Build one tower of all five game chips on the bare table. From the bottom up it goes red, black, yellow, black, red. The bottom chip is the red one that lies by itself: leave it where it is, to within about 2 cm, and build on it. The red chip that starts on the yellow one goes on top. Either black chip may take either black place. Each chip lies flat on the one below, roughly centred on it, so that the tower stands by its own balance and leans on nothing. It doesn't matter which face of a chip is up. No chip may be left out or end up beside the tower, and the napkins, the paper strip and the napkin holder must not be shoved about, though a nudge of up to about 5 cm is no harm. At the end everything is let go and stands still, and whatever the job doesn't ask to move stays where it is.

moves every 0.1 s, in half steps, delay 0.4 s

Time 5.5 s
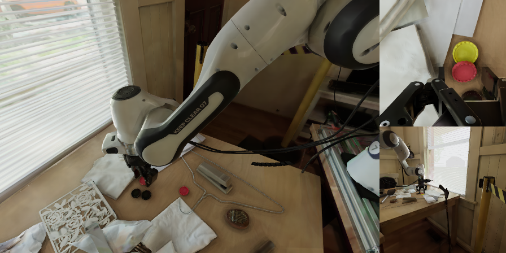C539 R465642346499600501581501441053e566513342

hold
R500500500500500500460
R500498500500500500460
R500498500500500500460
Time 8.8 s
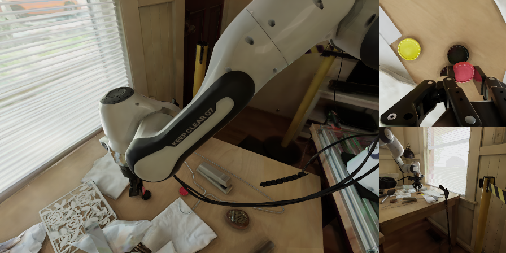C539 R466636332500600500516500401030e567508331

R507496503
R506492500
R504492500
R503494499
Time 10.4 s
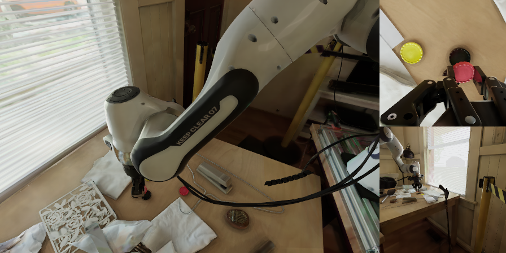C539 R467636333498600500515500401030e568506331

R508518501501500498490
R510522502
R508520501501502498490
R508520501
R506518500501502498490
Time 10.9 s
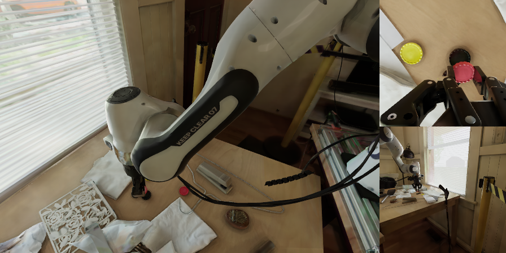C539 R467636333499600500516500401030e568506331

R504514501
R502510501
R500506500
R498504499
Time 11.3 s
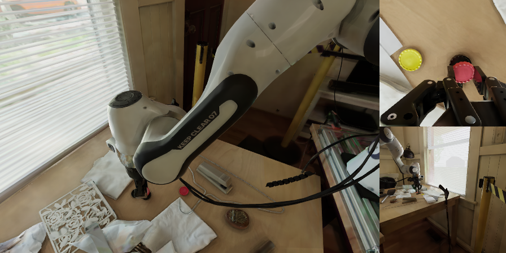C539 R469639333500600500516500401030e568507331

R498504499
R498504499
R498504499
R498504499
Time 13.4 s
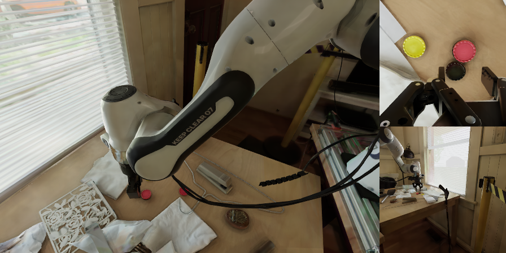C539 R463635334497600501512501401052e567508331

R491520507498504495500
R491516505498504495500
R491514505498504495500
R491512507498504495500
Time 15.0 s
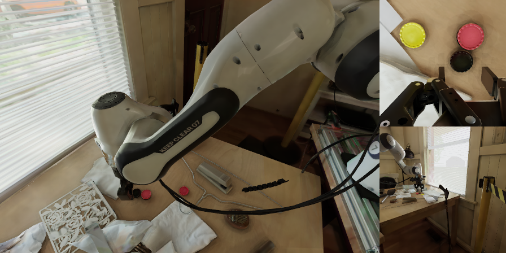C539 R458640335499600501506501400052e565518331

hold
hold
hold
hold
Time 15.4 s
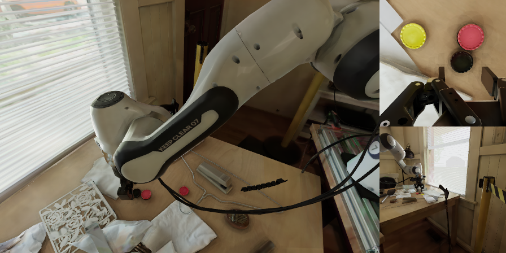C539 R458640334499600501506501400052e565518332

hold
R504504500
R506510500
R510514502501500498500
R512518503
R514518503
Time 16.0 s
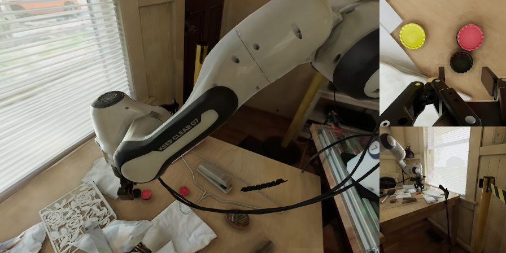C539 R458640334499600500506500400052e565518332

R512518503
R509512504
R506508502
R504504501
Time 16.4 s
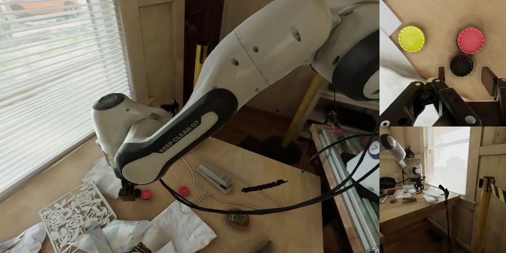C539 R459642334500600500507500400052e565519332

R502502501
hold
hold
hold
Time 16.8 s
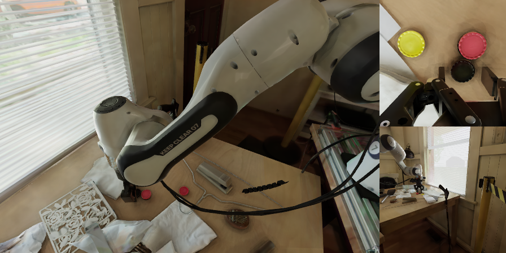C539 R460643335501600500507500400052e565519332

hold
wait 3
R503496499
R503496499
R503496499
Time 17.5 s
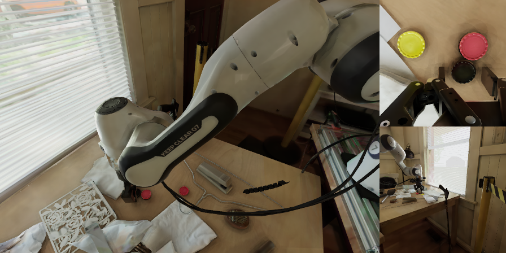C539 R460644335500600500506500400052e565519332

R503494499499500497460
R502494501499500497460
R502496501499500497460
R504498500499500497461
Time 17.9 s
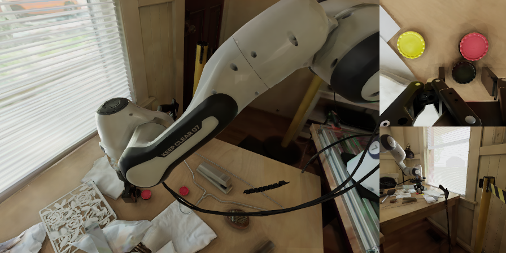C539 R460644335500600500506500400052e565519332

R504500500499500497470
R504500500499500497470
R504484500499500497470
R504468500
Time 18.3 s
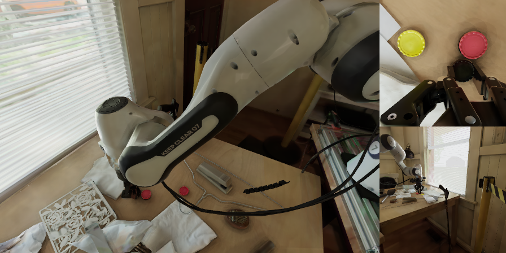C539 R460643335499600500506500400030e565519332

R533446502501490498490
R564428506500480500490
R591436508502476501490
R606448509501474503490
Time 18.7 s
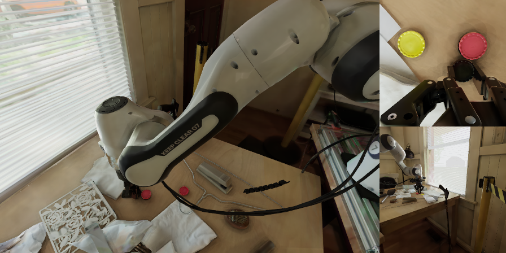C539 R460643335500600500507500400030e565518332

R607464507503476503490
R610482509505476504490
R605492511504476506490
R594496511504478506490
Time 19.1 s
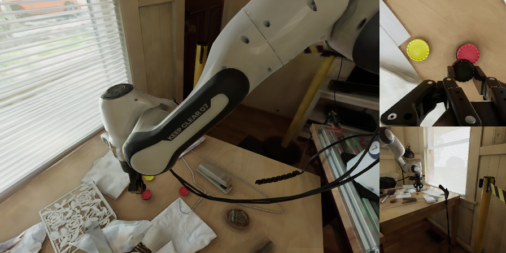C539 R467635335501600499515499401030e568507332

R569496510504484506490
R551500511504486506490
R537504510503486508490
R528508511503488508490
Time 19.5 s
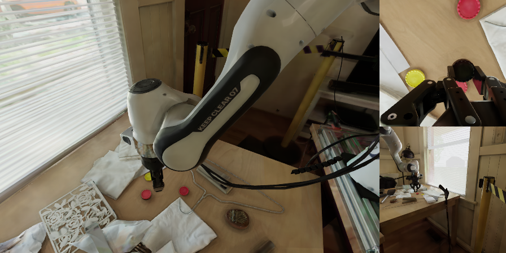C539 R482633336501600499527498404030e573494332

R519510512503490508490
R513510511503492508490
R506506511503492508490
R504506512502494507490
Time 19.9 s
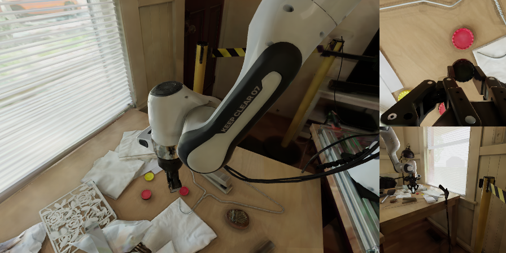C539 R492634336501600499534499406030e576488333

R502504511502494507490
R499504513502494507490
R496502511502494507490
R492500510503496508490
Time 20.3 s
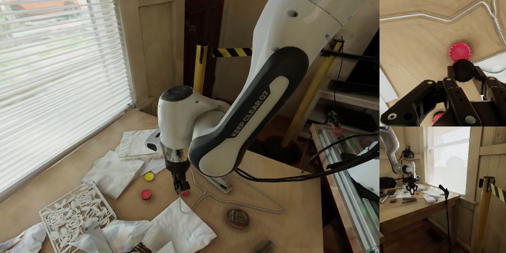C539 R497637336501600500538499407030e577487333

R487496510503498508490
R484496509503500508490
R484494509502500507490
R482496508502500507490
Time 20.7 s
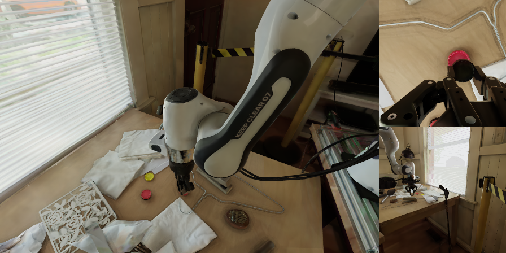C539 R499638337501600499540499408030e577487334

R486496508
R491498507
R494500504
hold
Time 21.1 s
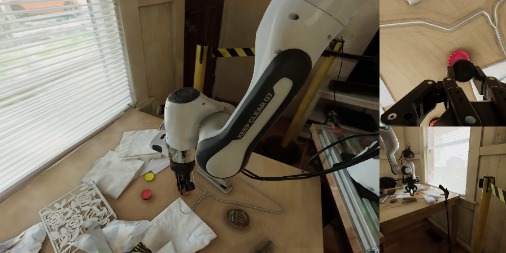C539 R498637337499600500541500409030e577487334

hold
hold
hold
hold
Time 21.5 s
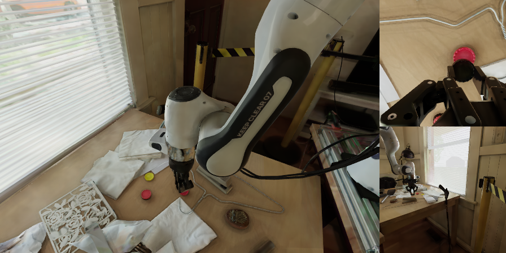C539 R497637338498600500541501409030e577487334

R503508499
R507512498501500496490
R510518497
R511522498
R511526498500500496490
R511528500
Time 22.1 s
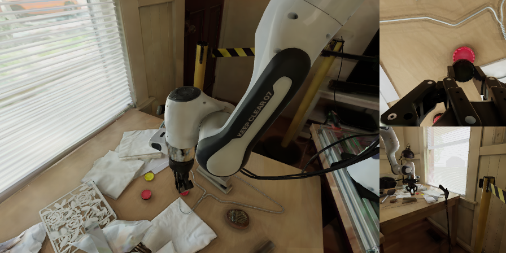C539 R497637338498600500541501409030e577487335

R506524500
R504518501
R500514500
R497512501
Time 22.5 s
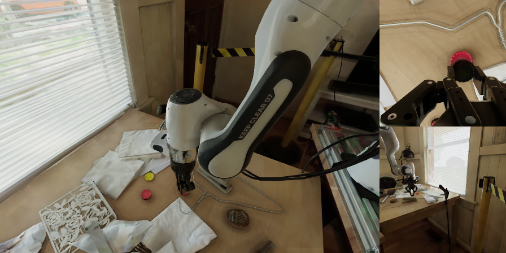C539 R499639337499600500541500409030e577487334

R497510501
R497510501
R497510501
R496508500
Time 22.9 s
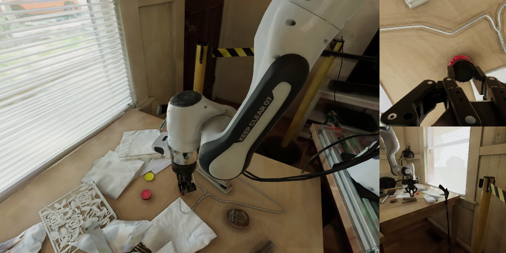C539 R500640337500600500541500409030e576488335

R496506500
R494502500
R494500500
R494500498
hold
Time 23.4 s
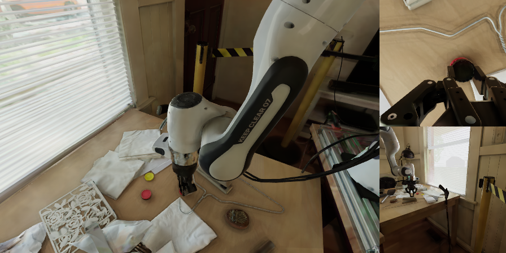C539 R500641338500600500541500409030e576488335

hold
hold
hold
hold
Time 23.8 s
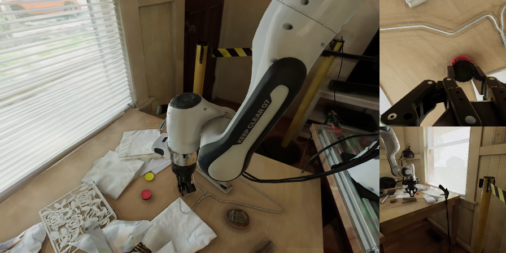C539 R499641338500600500541500409030e576489335

R503500499501500498523
R503500499501500498523
R503484499501500498523
R503466499501500498514
R471448512501516498506
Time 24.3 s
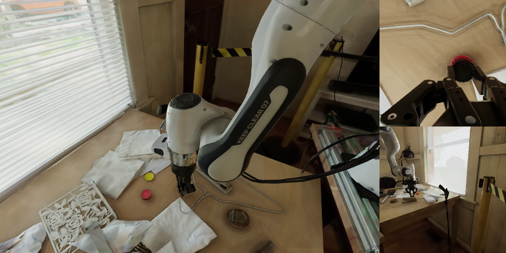C539 R499641337500600500541500409030e575489335

R445430526501530498500
R423436537501540498500
R416452540501542498500
R424472535501536496500
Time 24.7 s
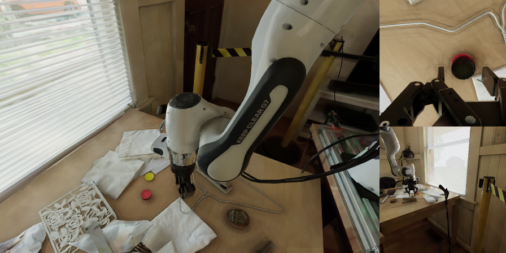C539 R498640337499600500540500408052e576489335

R423498532501536496500
R423516532501534496500
R426526531503532497500
R443524525503524497500
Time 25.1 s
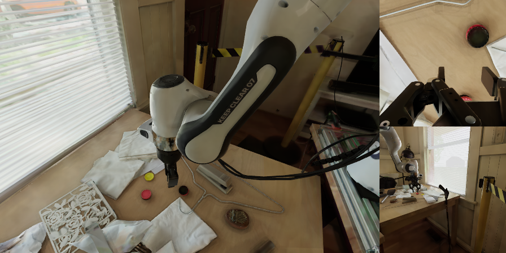C539 R487631342498600499523500403052e576489335

R453528520501522498500
R461528517501520498500
R467526517501518496500
R472524517501516496500
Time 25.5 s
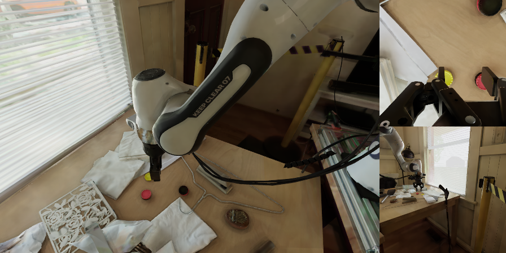C539 R476632347498600500506500400052e572496336

R475520514501514496500
R480516512501512498500
R482514512501512496500
R485512511501510496500
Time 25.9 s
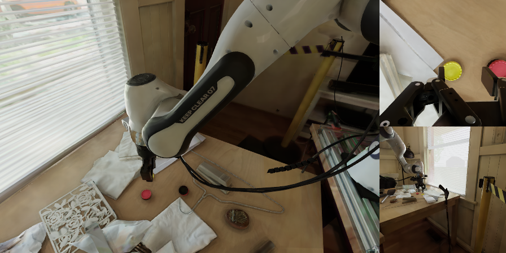C539 R471636349498600499499499400052e569502336

R485512511501510496500
R487510510501508496500
R492506510501506496500
R497502507
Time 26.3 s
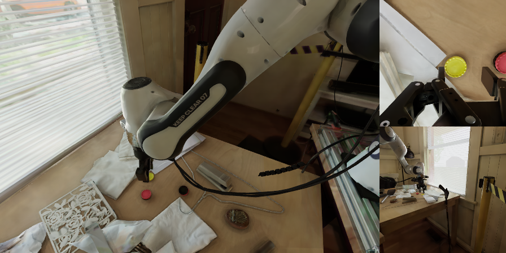C539 R468639350498600499493499400052e567507336

R500500506
R500498506
R500498504
hold
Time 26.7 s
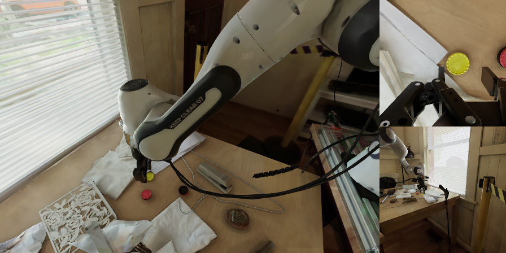C539 R467640350498600499491499400052e567509337

hold
hold
hold
hold
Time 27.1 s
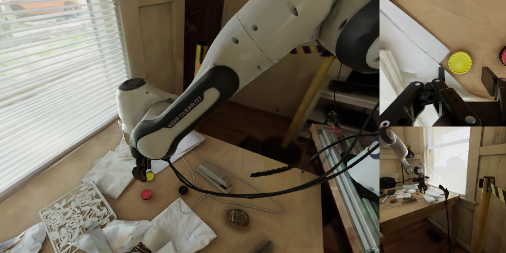C539 R466640351499600500490499401052e566510337

hold
R504504501
R507510503
R509514504
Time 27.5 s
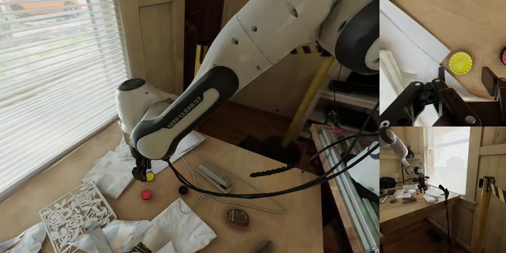C539 R467640351500600500489500401052e566510337

R510514502
R510516502500500500500
R510516502
R506510500
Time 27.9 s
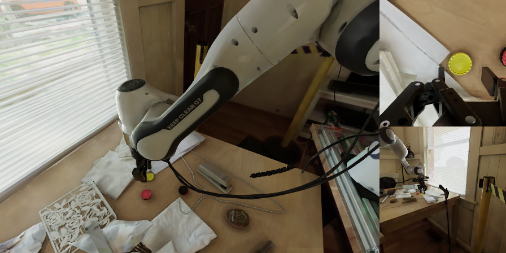C539 R467641351500600500489500401052e566510336

R504506501
hold
hold
hold
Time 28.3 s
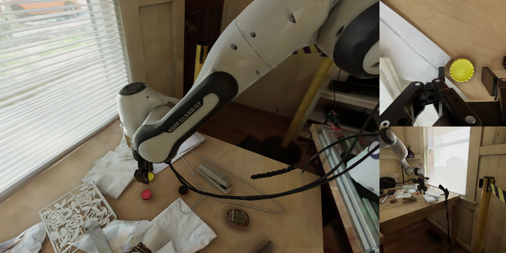C539 R468643351501600500489500401052e566511336

R500500500499500502460
R500500500499500502460
R502500501499500502460
R502500501500500500460
R504500500500500500470
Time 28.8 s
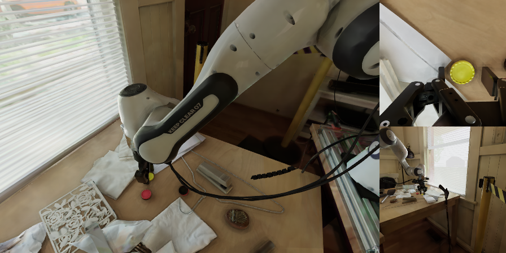C539 R468643351501600500489500401049e566512336

R504500500500500500470
R504484500500500500470
R504468500
R526444489500484500490
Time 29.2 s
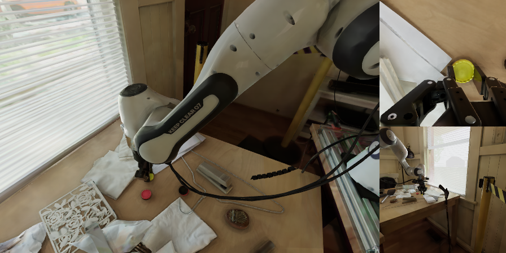C539 R468643351500600500489500401030e566511336

R547422478500470500490
R573424466500458500490
R592434457500452500490
R590450462503458499490
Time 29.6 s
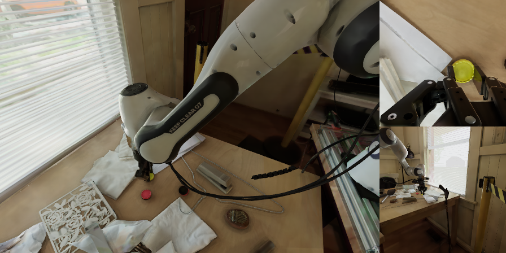C539 R468642351500600500489500401030e566510336

R594468464503458499490
R588478468503460499490
R583484470502462501490
R559484480502470501490
